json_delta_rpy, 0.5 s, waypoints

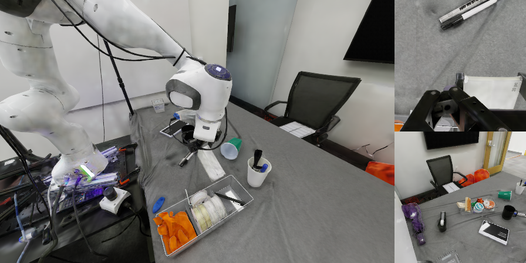R 483 -253 153, -3 29 -96, 100 8 0, 65. Camera 292 -648 553, 33 75 -57, 90 -44 -6

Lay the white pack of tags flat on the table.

{"arm": {"position": {"x": 17.6, "y": 24.1, "z": 16.4}, "rotation": {"roll": -15.2, "pitch": 4.5, "yaw": -28.8}, "grip": 0.29}}
